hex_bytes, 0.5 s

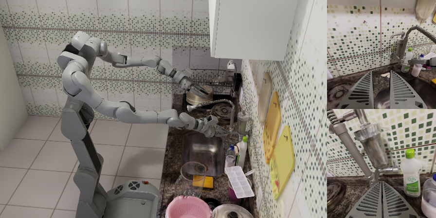R 385 1229 1534, 84 48 27, 13 30 -95, 0. L 273 1114 1792, 82 42 -38, -41 -1 -91, 46. Camera 1431, 0 56 83, 100 0 0

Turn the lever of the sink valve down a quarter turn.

7E978E7C1800800800FE68008008008008008009A2
